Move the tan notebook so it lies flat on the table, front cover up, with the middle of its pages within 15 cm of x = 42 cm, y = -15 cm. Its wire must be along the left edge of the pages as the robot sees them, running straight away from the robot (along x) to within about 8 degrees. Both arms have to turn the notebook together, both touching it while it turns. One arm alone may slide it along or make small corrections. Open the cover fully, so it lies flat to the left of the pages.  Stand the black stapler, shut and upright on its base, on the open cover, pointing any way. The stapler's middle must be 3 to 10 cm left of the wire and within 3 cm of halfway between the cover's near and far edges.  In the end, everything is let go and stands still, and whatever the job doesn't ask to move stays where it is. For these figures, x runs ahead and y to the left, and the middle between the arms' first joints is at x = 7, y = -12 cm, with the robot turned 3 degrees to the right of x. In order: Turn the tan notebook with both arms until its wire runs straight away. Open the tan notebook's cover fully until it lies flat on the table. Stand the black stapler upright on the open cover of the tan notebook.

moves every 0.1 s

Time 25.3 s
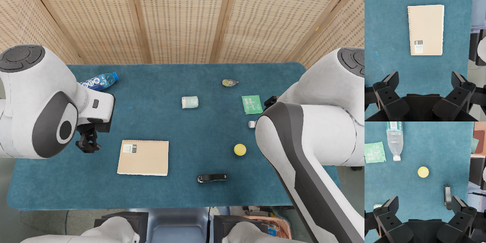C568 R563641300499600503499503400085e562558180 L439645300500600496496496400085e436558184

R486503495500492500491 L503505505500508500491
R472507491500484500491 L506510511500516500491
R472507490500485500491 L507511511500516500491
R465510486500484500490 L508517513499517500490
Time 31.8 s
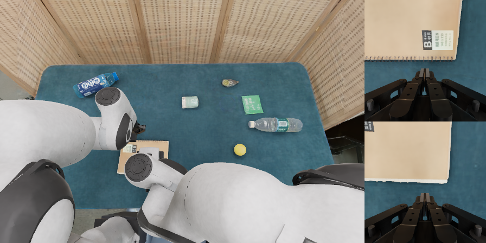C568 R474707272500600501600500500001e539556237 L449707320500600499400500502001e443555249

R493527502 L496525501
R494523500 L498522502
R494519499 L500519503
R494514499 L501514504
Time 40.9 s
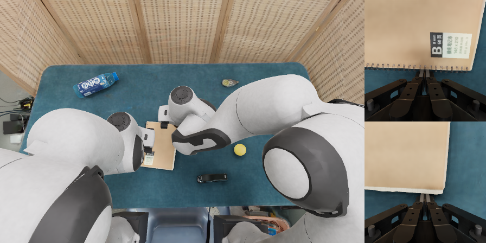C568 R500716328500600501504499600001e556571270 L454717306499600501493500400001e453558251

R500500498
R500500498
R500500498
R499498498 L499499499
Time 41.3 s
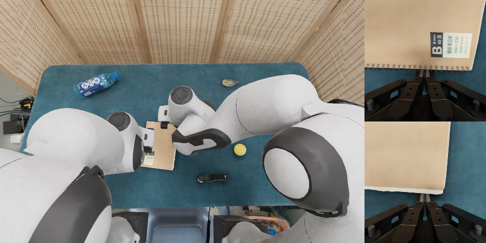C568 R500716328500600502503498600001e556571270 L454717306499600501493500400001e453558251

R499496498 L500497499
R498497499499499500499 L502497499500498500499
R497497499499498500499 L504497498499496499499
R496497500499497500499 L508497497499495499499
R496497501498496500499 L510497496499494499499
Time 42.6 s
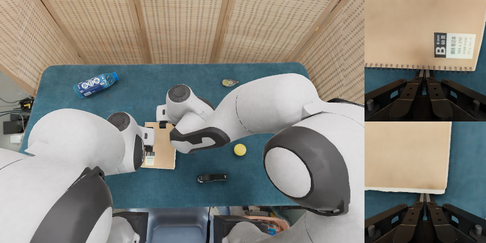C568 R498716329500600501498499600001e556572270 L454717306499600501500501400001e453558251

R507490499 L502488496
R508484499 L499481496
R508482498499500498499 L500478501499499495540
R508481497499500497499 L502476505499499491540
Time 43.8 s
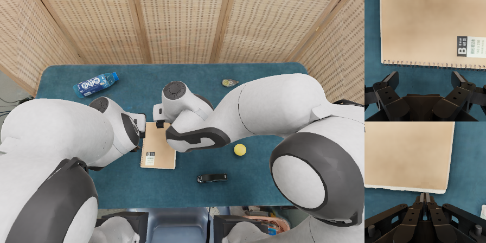C568 R497711327503600500495500600001e557569268 L454711317517599501502501400085e449557252

R504493491500503496499 L498508510498501496500
R505494492500503496499 L499507510499500496500
R505494493501503496499 L499507510499500494500
R505494494501504496499 L498506510499500494500
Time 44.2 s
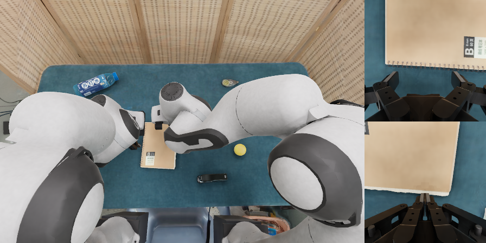C568 R496711326504600499495501600001e556569268 L454713319521598501503500400085e450559255

R506494494501503496499 L498506509499501495500
R507494495501503496499 L498505507499501497500
R508494497501503496499 L499504504
R508493498501503497499 L500503502
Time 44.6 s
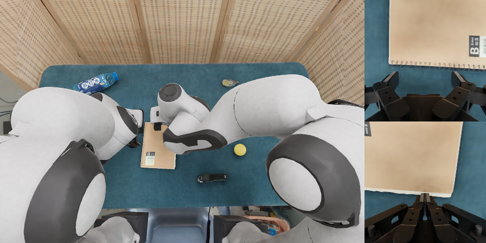C568 R495711325504600498495502600001e555569268 L454714321523597501502500400085e449560257

R508493498501503497499 L500502501
R508493499502503497499 L499502500
R507493498501503497499 L498502500
R505494497 L498502500
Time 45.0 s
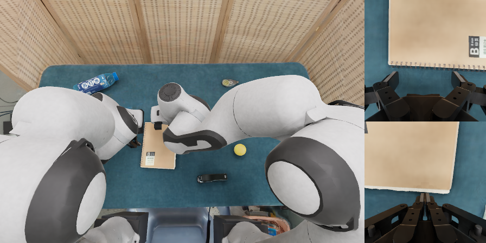C568 R497710326507600500497501600001e555569267 L454714321524597500502500400085e449560257

R503496496 L498501501
R502498495
R501501496
R501502498
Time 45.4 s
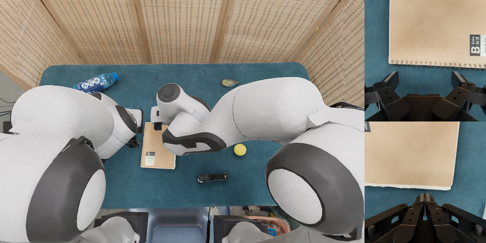C568 R498709324508600500498500600001e554567265 L453714321524597500502500400085e449560258

R499502499
R499502501
R498501501
R498501501
R498501501
R498501501
R498501501
R498501501
R498501501
R497503499500502501499 L501502500500503500500
R495504497500505501499 L502503500500506500500
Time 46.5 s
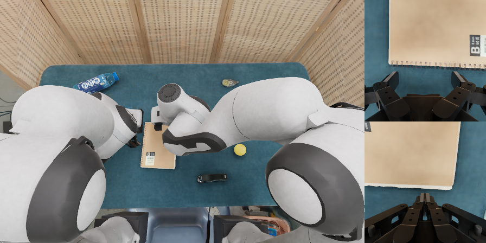C568 R498709324508600499499501600001e554567265 L454714321524597500501500400085e449560258

R496506496500505501499 L502506500500506500500
R496508496500504501499 L501509500500504500500
R497510497 L501511501
R498511498 L500512502
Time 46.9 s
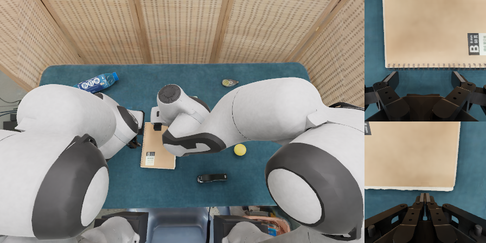C568 R497710324507600499501501600001e554567265 L454716321524597499497499400085e450561259

R498511499 L499511503
R498510499 L499510503
R498509500 L499509503
R498508500 L499508504
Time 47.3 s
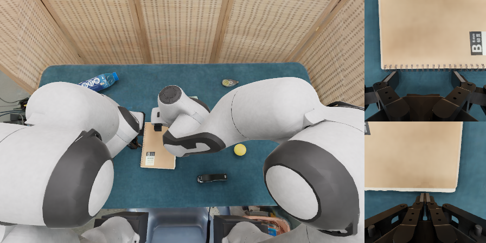C568 R497711323507600498502501600001e554568266 L454718320525597498496499400085e450562261

R498507501 L499507504
R498507501 L498506504
R499506501 L498505504
R499506501 L498504503
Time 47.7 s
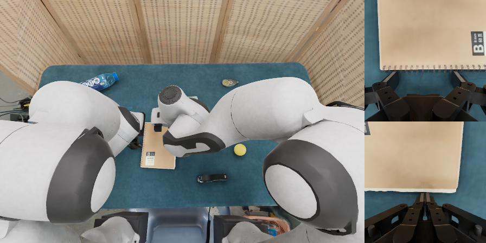C568 R497712323506600498502502600001e554568266 L455719320525597498496499400085e451563262

R499506501 L498504503
R499506501 L497504503
R499505501 L497504503
R499504502 L497504503
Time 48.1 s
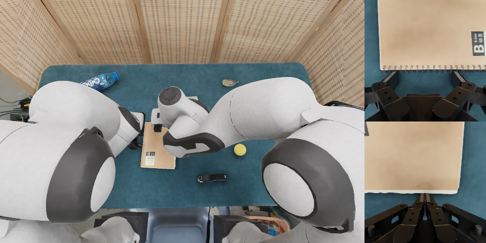C568 R497713323506600498503502600001e553569267 L455720321525597498496499400085e451563262

R500502503 L497504503
R500500503 L497504503
R500499503 L497504503
R499499503 L497504503
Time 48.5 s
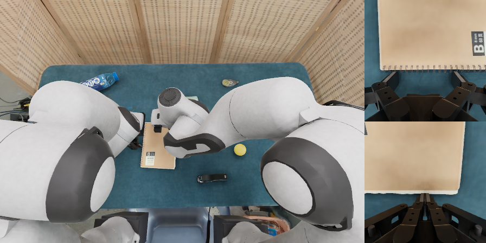C568 R497713323507600499503501600001e553569267 L455720321526597498496499400085e451563262

R499499503 L497504503
L497504503
L497504503
L497504503
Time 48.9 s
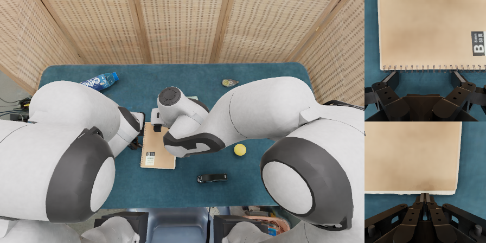C568 R496713324506600499503500600001e553569267 L455720321526597498496499400085e451563262

L497504503
L497504503
L497504503
L497504503
L497504503
R501502499 L497504503
R501504499 L497504503
R501506499 L497504503
R500507499 L497504503
R500507500 L497504503
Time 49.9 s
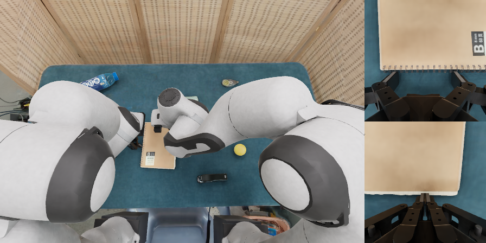C568 R497714323507600499502501600001e553570268 L455720321526597498496499400085e451563262

R499507501 L497504503
R499505501 L497504503
R499505501 L497504503
R499505501 L497504503
R499505501 L497504503
R499505501 L497504503
R499505501 L497504503
R499505501 L497504503
R499505501 L497504503
R499505501 L497504503
R499505501 L497504503
R499505501 L497504503
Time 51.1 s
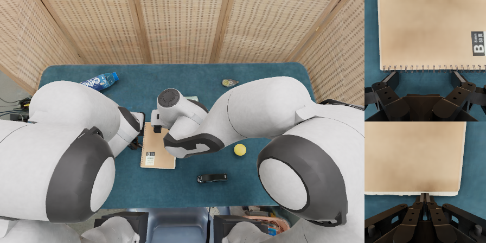C568 R497715323508600499502501600001e553570268 L455720321526597498496499400085e451563262

R499505501 L497504503
R499504501 L497504503
R497506501 L497504503
R494507501 L497504503
R491507501 L497504503
R488507501 L497504503
R489507500 L497504503
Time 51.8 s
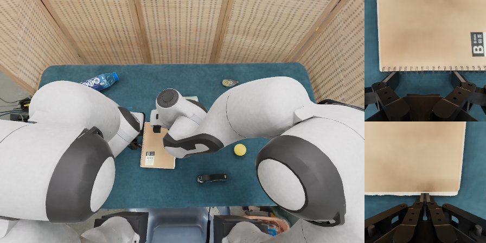C568 R496715323508600500502500600001e552570268 L455720321526597498496499400085e451563262

R490507500 L497504503
R490505500 L497504503
R490503500 L497504503
R490500499 L497504503
R490497499 L497504503
R490493498 L497504503
R489489497 L497504503
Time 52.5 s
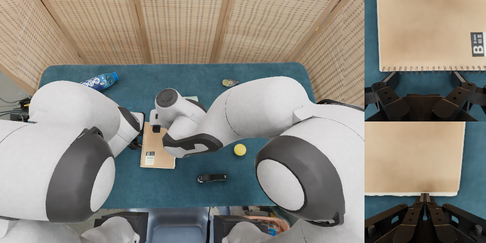C568 R496715324509600500502500600001e552570268 L455720321526597498497499400085e451563262

R489485496 L497504503
R489480495 L497504503
R487473494 L497504503
R486468493 L498504503
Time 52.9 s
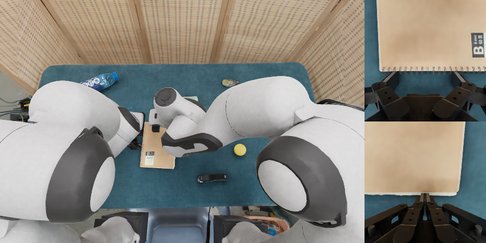C568 R496713324509600499503500600001e552570267 L455720321526597498497499400085e451563263

R483462494 L498504503
R481459494500499503499 L498504503
R478458494500498507499 L498504503
R476459494500498511499 L498504503
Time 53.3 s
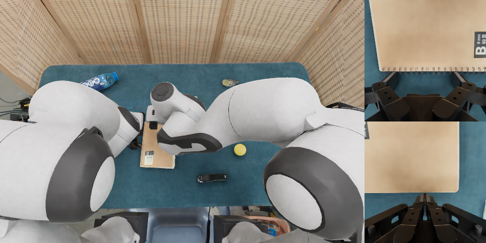C568 R494706324509600499504501600001e553566263 L454720321525597499497499400085e450563263

R473461493501498514499 L498504503
R473464492501498516499 L500504502
R472467491501498516499 L501504501
R470469491502498517499 L501504501
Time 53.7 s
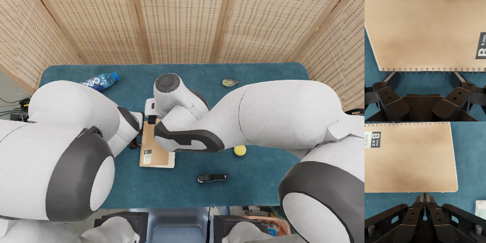C568 R491697325499600499503502600001e555563259 L454720321525597499498500400085e450563263

R468471490502499517499 L501504501
R466473490502499518499 L501504501
R465476490502499518499 L501504501
R500500500500500500499 L501504501
